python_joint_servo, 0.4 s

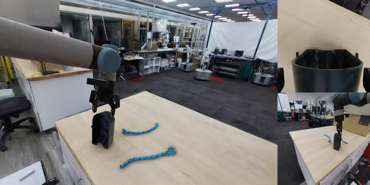R joints -181 -85 101 -90 -98 -207, 445 95 171, -26 -13 -96, -47 88 0, 85. Camera 192 -407 512, 63 67 -39, 74 -67 5
arm.servo_j([-3.152, -1.491, 1.760, -1.576, -1.709, -3.619])
arm.gripper.move(0.085)

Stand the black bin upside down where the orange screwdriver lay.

arm.servo_j([-3.085, -1.289, 1.541, -1.324, -1.786, -3.513])
